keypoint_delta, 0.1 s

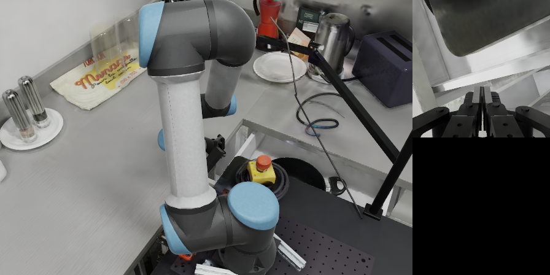R 50 937 859, 52 71 46, -61 70 -39, 1. Camera 981, 0 71 71, 100 0 0

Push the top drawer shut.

R486505471449564421452545416
